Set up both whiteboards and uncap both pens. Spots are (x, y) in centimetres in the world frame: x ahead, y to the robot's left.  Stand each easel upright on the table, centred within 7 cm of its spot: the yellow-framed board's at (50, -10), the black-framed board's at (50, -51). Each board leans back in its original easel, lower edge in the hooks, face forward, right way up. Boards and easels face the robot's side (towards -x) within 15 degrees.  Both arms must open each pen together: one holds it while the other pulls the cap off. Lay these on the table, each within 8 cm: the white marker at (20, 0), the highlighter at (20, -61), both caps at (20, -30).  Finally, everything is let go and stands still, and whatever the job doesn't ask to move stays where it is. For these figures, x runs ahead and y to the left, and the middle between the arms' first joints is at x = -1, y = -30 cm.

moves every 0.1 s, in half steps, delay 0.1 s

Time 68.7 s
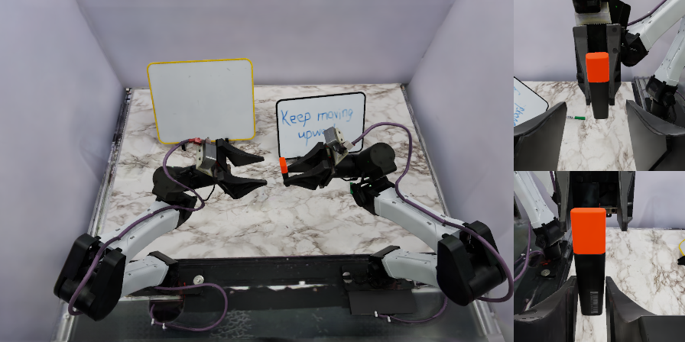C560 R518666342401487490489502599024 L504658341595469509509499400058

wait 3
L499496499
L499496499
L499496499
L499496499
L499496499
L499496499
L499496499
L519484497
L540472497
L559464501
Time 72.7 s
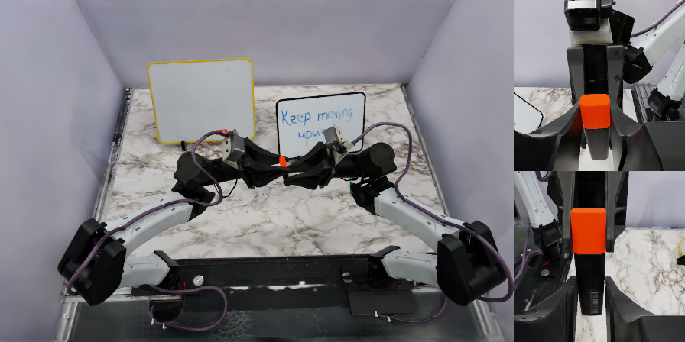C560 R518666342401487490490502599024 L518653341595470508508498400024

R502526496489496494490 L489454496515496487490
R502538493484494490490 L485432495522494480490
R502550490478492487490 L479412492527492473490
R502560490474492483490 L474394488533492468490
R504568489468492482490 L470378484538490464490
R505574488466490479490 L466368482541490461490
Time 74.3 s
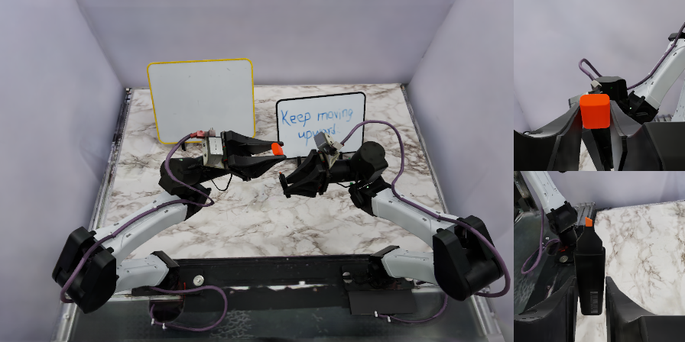C560 R518676340401494486485520597024 L513634338587450504514517402024

L501508504
L500506503
L501506501
L500506503
R514508504503508497490 L500524503492496509490
R528518505506518495490 L498542504486492515490
R552534507509532486490 L495580507477484531490
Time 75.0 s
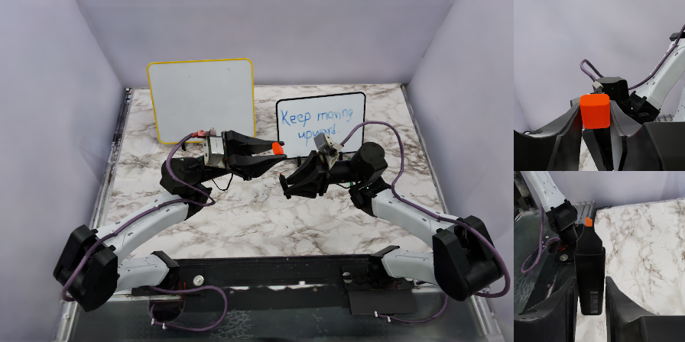C560 R519678340401495488487520597024 L513636339587452506515515402024

R567544513514546480490 L492606509472476544490
R578556519515552471490 L492628509471474558490
R584572522512554463490 L496648511469474570490
R591588524507552451490 L499674514468476584490
R596600522504550441490 L496688514467478596490
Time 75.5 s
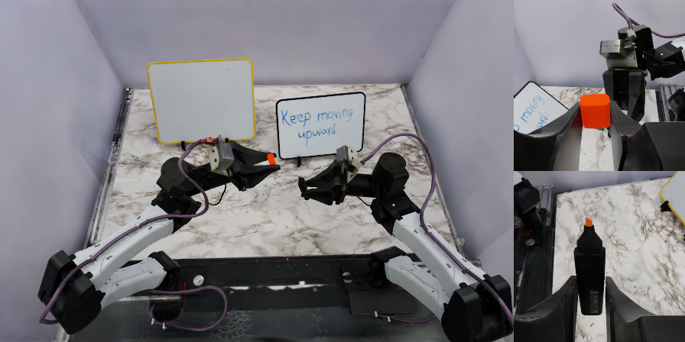C560 R533683341402507517518505598024 L511654341595480526527505404024

R609606518502544426490 L491682508474486603490
R621600516502538415490 L483668502481494605490
R635592514502522402490 L479668500485504610490
R645596508497508394490 L473672494486512611490
R650606501484486391490 L471660488488522610490
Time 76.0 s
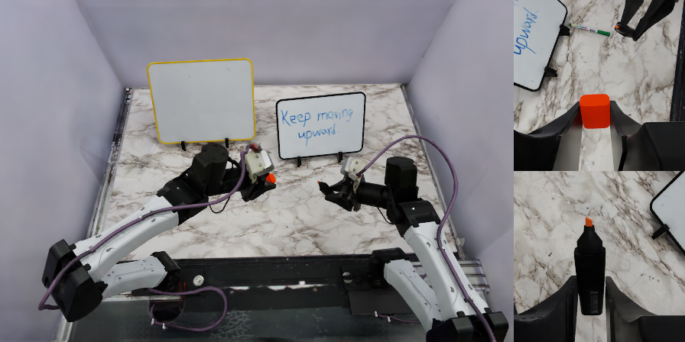C560 R555701346423550541541489591024 L511685345585542532531508405024

R650610495475470394490 L468646485489530606490
R644606493469452407490 L467632484489540603490
R636600494467440420490 L467622484488546598490
R612592497472440442490 L468618482486550593490
R589586501479442458490 L468616482483554587490
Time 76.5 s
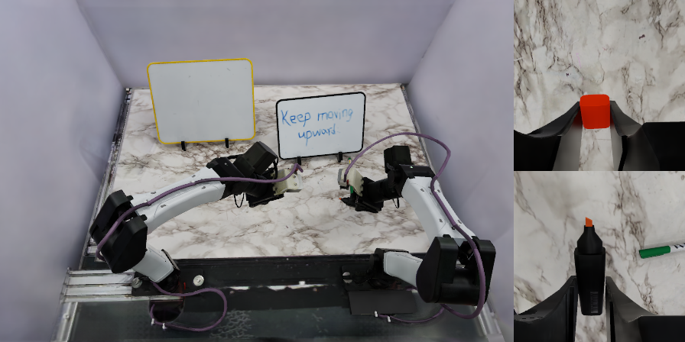C560 R580725346456589509516498599024 L508714346545588513507511401024

R556570503489458475490 L470614481484550573490
R535558509497470484490 L474610483484546560490
R520542514503484492490 L480584483488536537490
R511538509503490495490 L491560487492526521490
R507524505 L502532490495518507490
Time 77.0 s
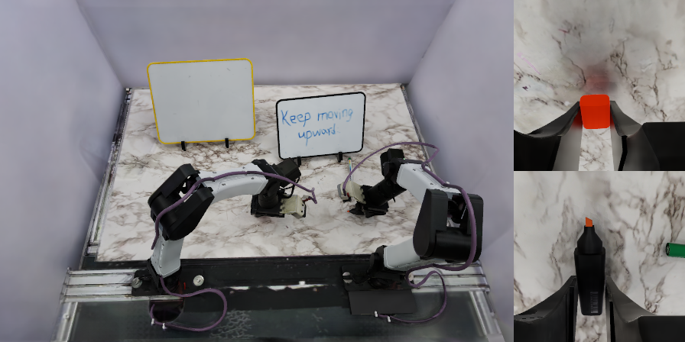C560 R587736346465594496497503600024 L502737345510600499484500401024

R504512504 L509524489497512500490
R503504503 L508518485496510498490
R503504503 L505514482494510500490
R501504499 L503510479493510501490
R502504496 L501508477493510501490
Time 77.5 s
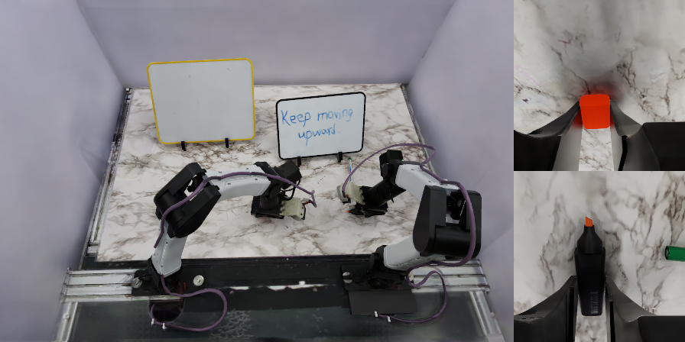C560 R587738347466594497496501600024 L503739346510599501482502402024

R500504494 L501508477493508501490
R502504496 L501508477493508501490
R500504494 L501508480493508501490
R502502496 L500508479491506502490
R502502496 L500508482492502499490
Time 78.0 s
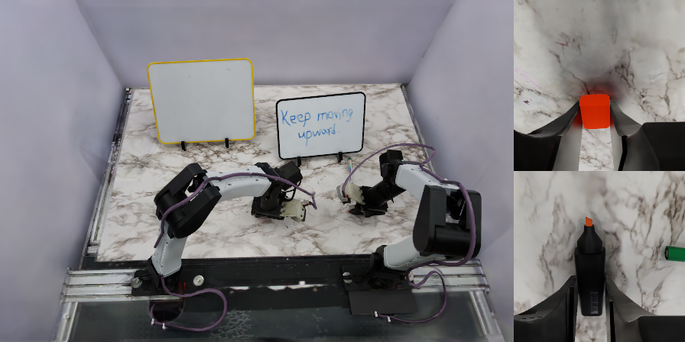C560 R587738347466594497496501600024 L503739346510600501479503402024

R502502496 L500508482492502499490
R502502496 L500508482492500499490
R502502496 L498508483492500499490
R502502496 L498506483492500499490
L498506483492500499490
L498508483492500499490
L498508483492500499490
L498506483492500499490
L498506483492500499490
R500502497500502500521 L498508483492500499521
R500502497500502500521 L498506483492500499521
R502502496500502500519 L498508483492500499519
R501502507 L494508478489498502500
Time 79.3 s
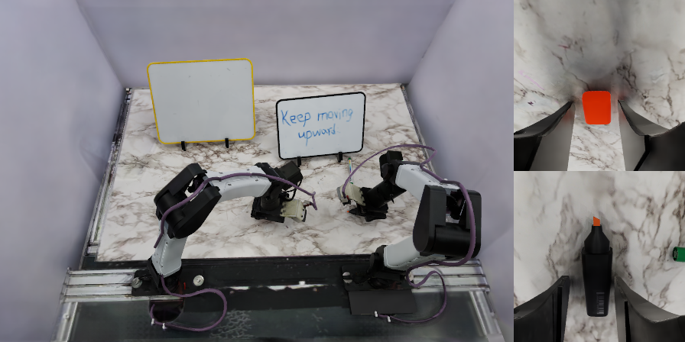C560 R587738346466594495496504600043 L504739346511599502477504403043

R499502508 L494508478490498504500
R499502508 L494508478490498504500
R499502508 L496508480491498502500
R499502508 L496508480491498502500
R499502508 L496508480491498502500
R499482508 L494486481491498502500
R499460508 L494466481491498502500
R499434511503506497500 L491436484488494492500
R499408520504514496500 L489404496490490482500
R495408531506528492500 L488382516491482457500
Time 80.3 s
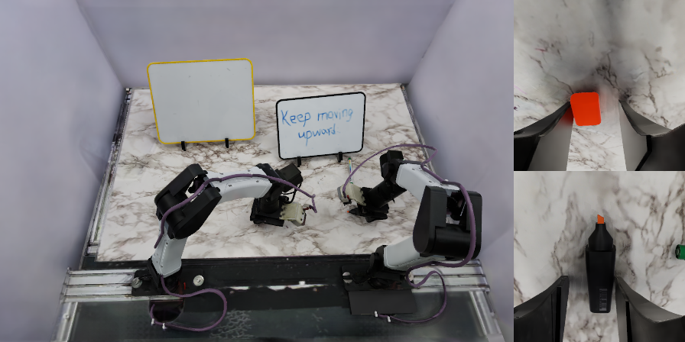C560 R588734346467594495497504600043 L503738341509599493476495403043

R493422528505544490500 L485368532491476436500
R484446527502564487500 L476372537490474416500
R482458534502584485500 L473390529487478407500
R484460551509598486500 L483394520489484397500
R485458567519608488500 L499382517496488389500
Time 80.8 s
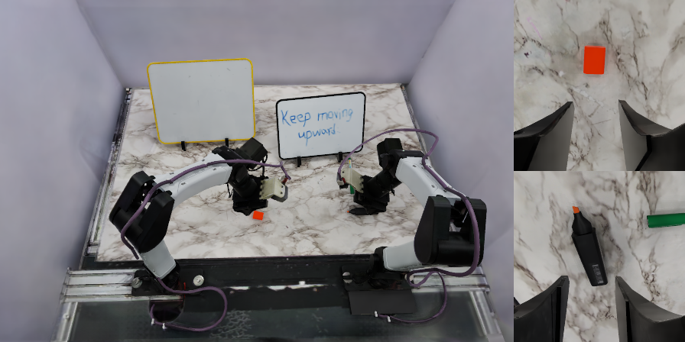C560 R586727349476597501529506595043 L494721344550586488494490401043

R487460579527614495500 L512356511504490387500
R484460581533616498500 L520336504510492387500
R482458585538616504500 L523330496513496397500
R479456588543614510500 L522332489511498407500
R477454589547612517500 L518348487509498423500
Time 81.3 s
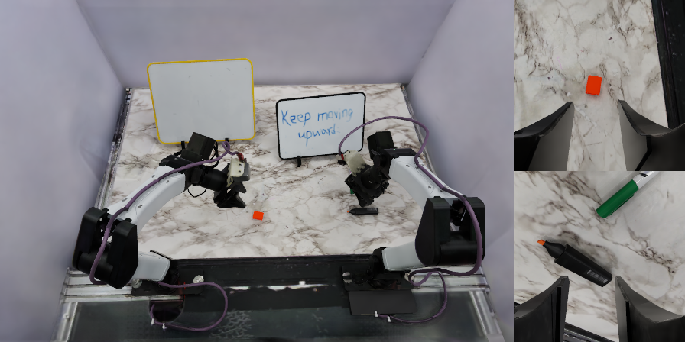C560 R585726356489598519580497560043 L493701343590542495498491400043

R478454586551610522500 L512362487508496434500
R478456581549600526500 L508374491509494444500
R479460572548590527500 L505382493510494451500
R481462563541572525500 L503384497511492455500
R481462557538556522500 L501388499513490457500
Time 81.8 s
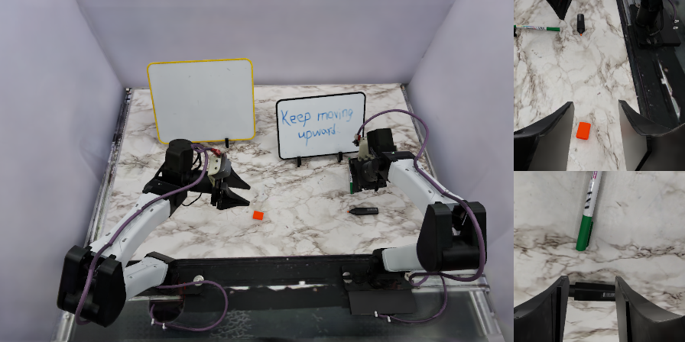C560 R583725364498592539600499508043 L496686338599511496497490400043

R483460550533536516500 L500386497515488457500
R485462543528522510500 L499382496517486456500
R486464536524514506500 L499374493517484453500
R487464533522508504500 L498372491519482452500
R488466532522506504500 L498380491517482453500
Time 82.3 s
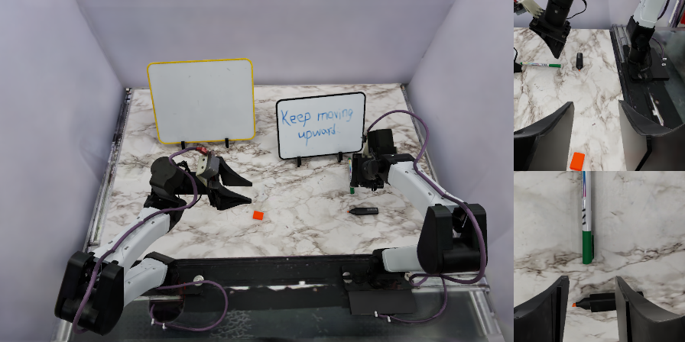C560 R582724367500590544600503493043 L497675335600491499498491400043

R490466531521504503500 L498390494517484456500
R490468528518504503500 L494412500513484467500
R493478519513502502500 L493430507510486475500
R498488513507502502500 L492448512507486481500
R501494507 L493454514507486483500
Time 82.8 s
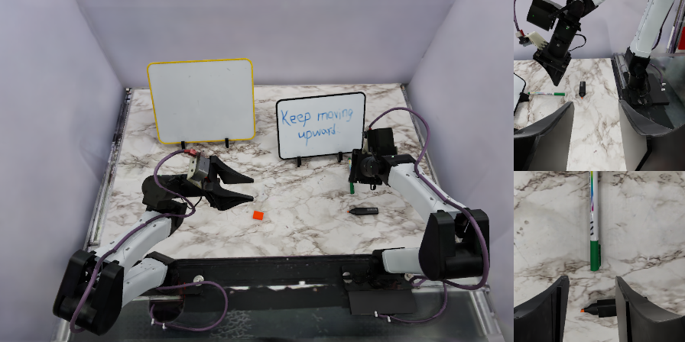C560 R581721370500586551599505491043 L497666332598479499498497400043

R501496504 L495458515505486485500
R501496501 L493462517504486486500
L493466514502488487500
L494470511504490489500
L497478508503492495500
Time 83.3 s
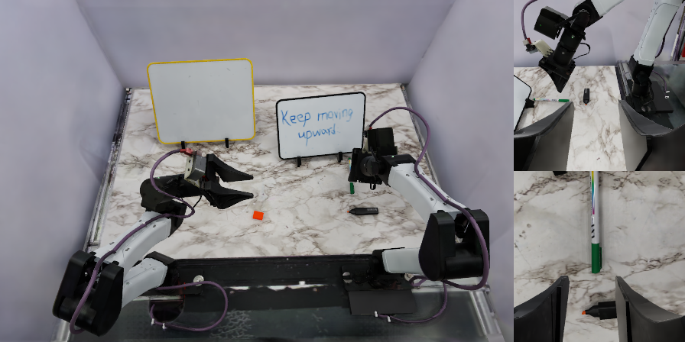C560 R581720370500585552599505491043 L497663333597474502502498400043

L498486507503496497500
L500492506
L501498507
L501500507
L500500506
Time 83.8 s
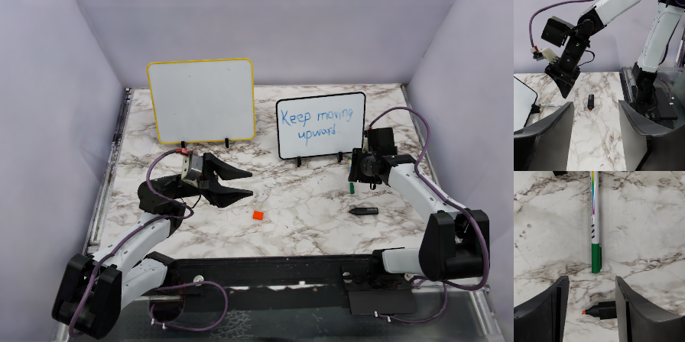C560 R581720370500585552599505491043 L497661333596472504503499400043

L501504504
L501506501
L500504500
hold
hold
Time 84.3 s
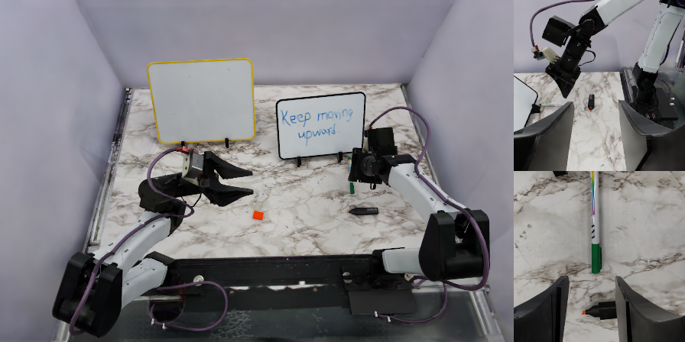C560 R581720371500585552599506491043 L497661334596472504504498400043

hold
L500502497
hold
hold
hold
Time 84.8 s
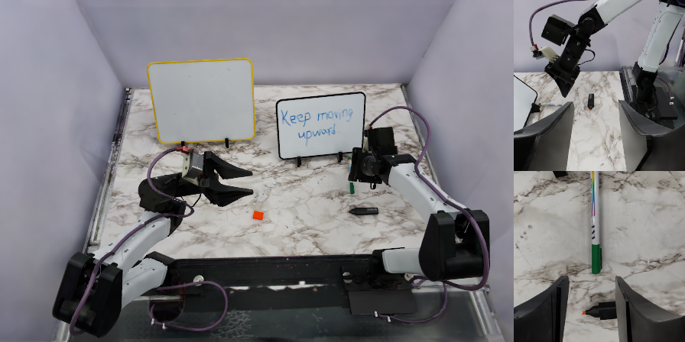C560 R581720371500585552599506491043 L497661334596473503503498400043

hold
hold
R500514497486500499500
R500526497475502498500
R500556497465504496500
R501586489456504496500
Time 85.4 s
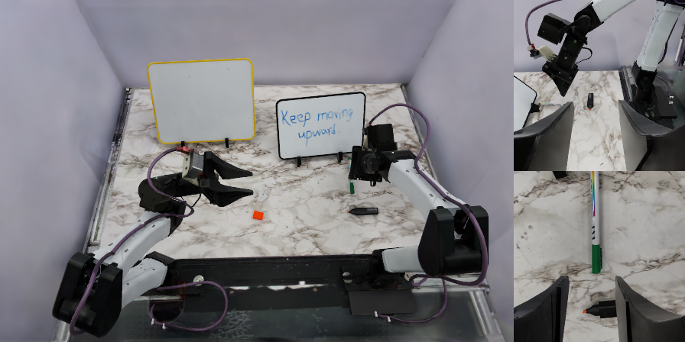C560 R581721373500588547599504491043 L497661334596473503503498400043

R504600480465504496500
R505594485477506499500
R505572493492506499500
R503564497
R502552493
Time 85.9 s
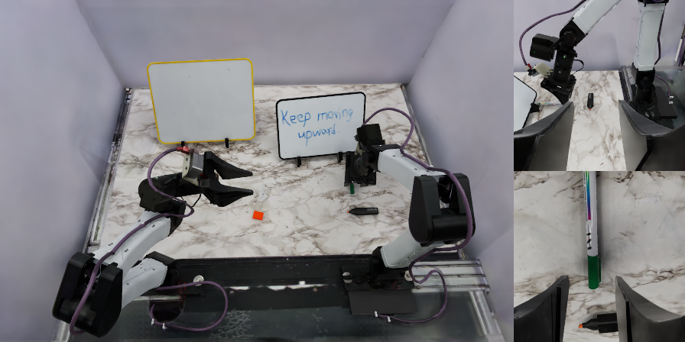C560 R581734372501594534600502491043 L497661334596473503503498400043

R503540492
R504530489
R502528487496504498500
R504530483493504498500
R503530482493504498500
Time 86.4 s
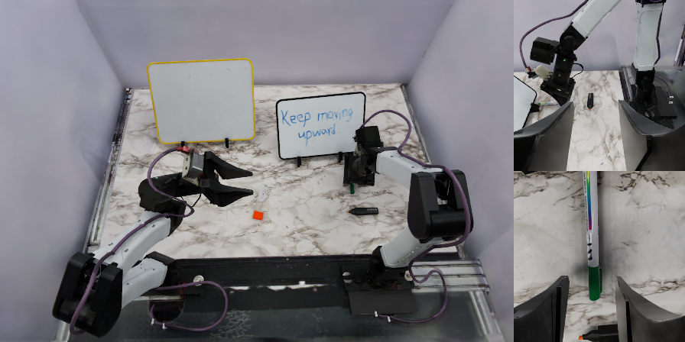C560 R580735373501593536600502490043 L497661334596473503503498400043

R505526482493504498500
R504516489
R504504499
R501504499
R501504499
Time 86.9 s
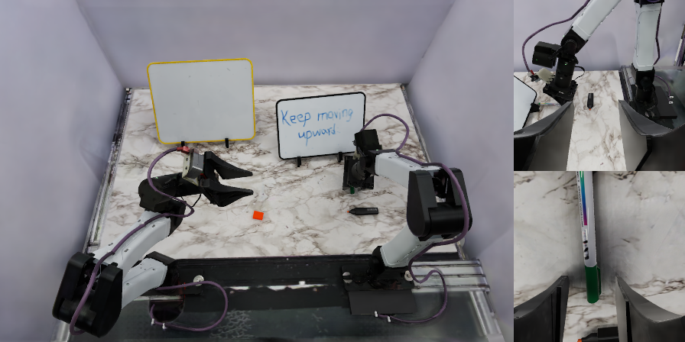C560 R581738371502594533599502489043 L497661334596473503503498400043

R501504499
R501504499
R503504497
R501504499
R501504499
R501504499
R503504497
R503504497499500499460
R501504499499500499460
R500504497500498500470
R500504497499498501487
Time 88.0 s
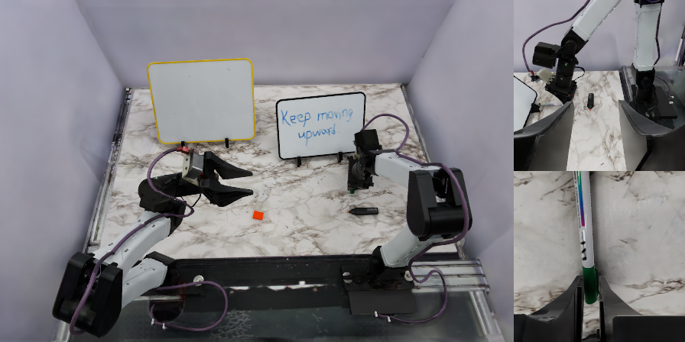C560 R581738371503594534599501488013 L497661334596473503503499400043

R500504497499498501487
R499504496499498501487
R499504496
R497504497
R499504496
R499504496
R499504496
R497504497
R499504496
R500504497
R499504496
R497504497
R499504499
R499504499
R500504497
R499488499
R499470499
R492444494503496503490
R485418492505494506490
R459386483523484517490
R433366482539474529490
R400362468554460543490
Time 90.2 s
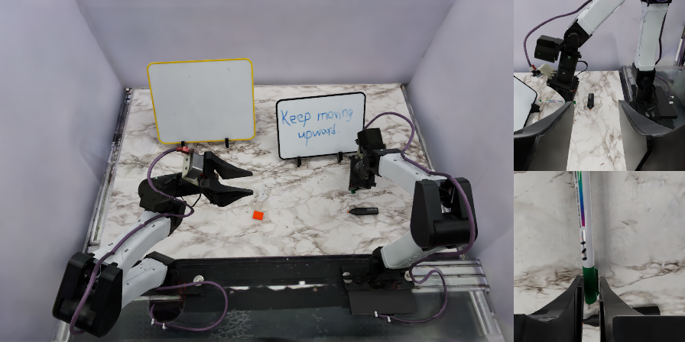C560 R579727369497591541599507491013 L497661334596473503503499400043

R379378447558448550490
R366396439558436553490
R362396446562432555490
R360388456565428555490
R358382457569424557490
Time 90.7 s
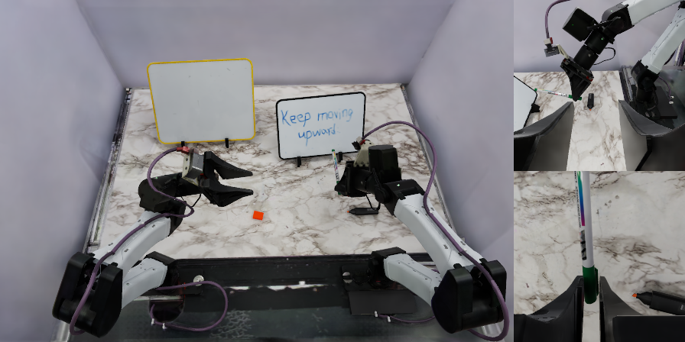C560 R558710357456566561590534529013 L497661334596473503503499400043

R360378456569422557490
R361376452570420555490
R360368447572418554490
R363362445575418554490
R368356441575418554490
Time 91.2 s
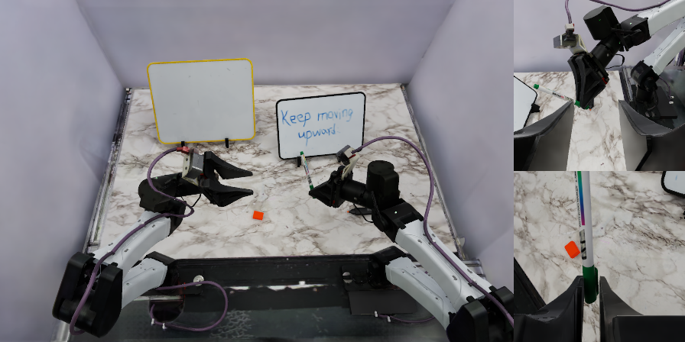C560 R535696347416527547554538575013 L497661334596473503503499400043

R372352437577418554490
R385360439572424551490
R400366439569432548490
R427378447560446541490
R446378457556458539490
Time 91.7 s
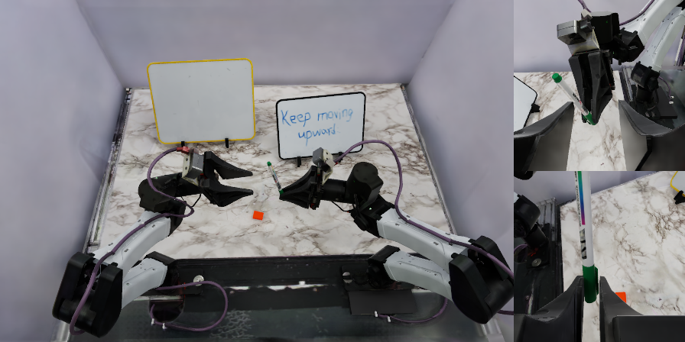C560 R514685338400497509508520598013 L497661334596473503503499400043

R468392472543474531490
R481412482531484523490
R491432487520490517490
R492444491516494512490
R491448492512494511490
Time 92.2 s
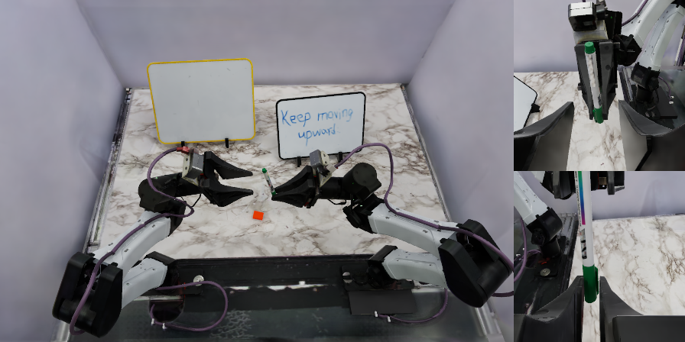C560 R511678335401487497496507600013 L497661334596473503503499400043

R492452494511496509490
R493458495509496508490
R496474496505498506490
R500488497
R500496497
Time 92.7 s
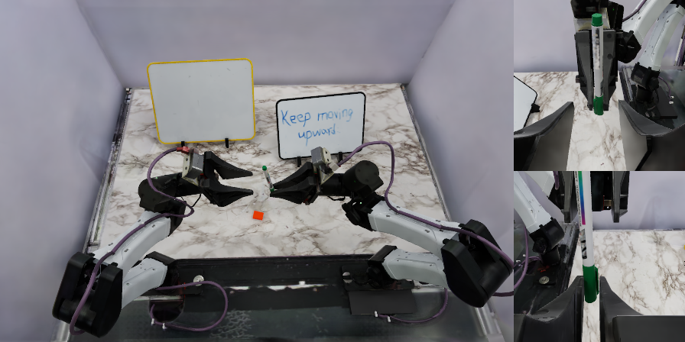C560 R510672335402483494494502600013 L497661334596473503503499400043

hold
hold
hold
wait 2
L514498498
L530496498
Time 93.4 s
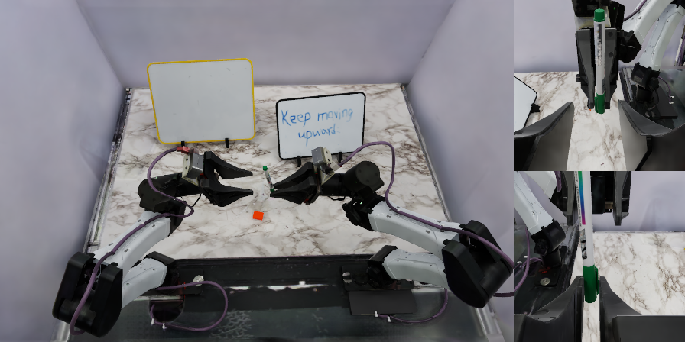C560 R510671334402483494494502600013 L497661334596473503503499400043

L548490500
L562488501
L559488506496494501500
L552496513494492502500
L533506516493492504500
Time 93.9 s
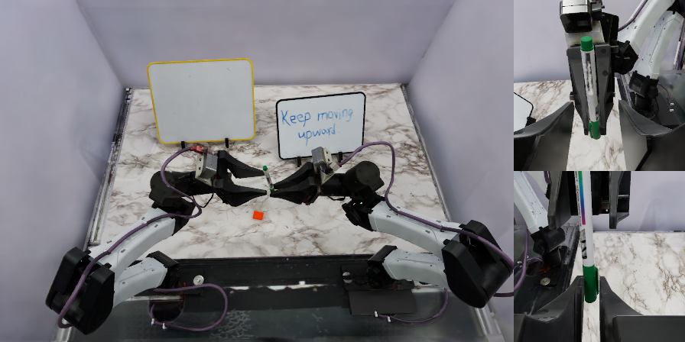C560 R510671334402483494494502600013 L506657332596472501501502400043

L519510515493494504500
L509512510494496502500
L505506503
L504504499
L504502496
